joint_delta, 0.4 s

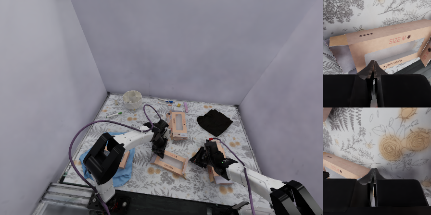R joints 28 82 31 0 -7 53, 255 -114 23, 49 39 -78, -24 -80 -55, 0. L joints -34 105 70 -43 19 -20, 246 63 48, -1 -38 -93, -26 -89 37, 0. Camera -42 64 805, 66 4 -75, 10 -99 3

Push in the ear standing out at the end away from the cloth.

R574447449510568574500 L501507491499481505500
